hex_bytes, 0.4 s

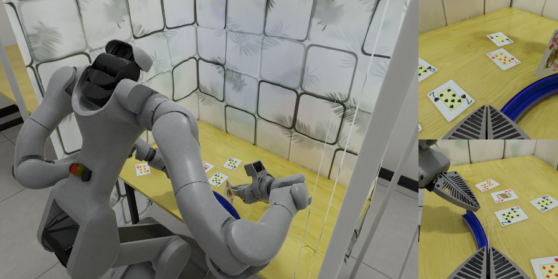R 91 812 859, -44 61 65, 84 2 55, 1. L -30 872 978, 79 61 10, 12 0 -99, 0. Camera 945, 0 56 83, 100 0 0

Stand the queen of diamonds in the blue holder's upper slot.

7D47E88077F48017D7FFF7FB801800800800800FF9
